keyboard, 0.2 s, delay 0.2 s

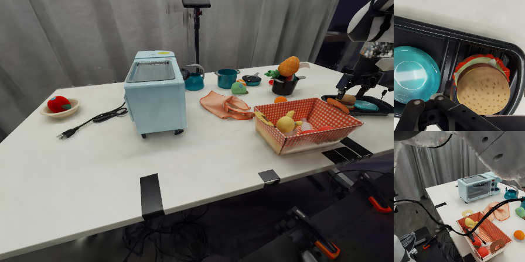R 630 321 614, 0 100 -2, -99 -1 -13, 88. Camera 382, -1 61 79, 100 2 0

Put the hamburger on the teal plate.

> f1 x1
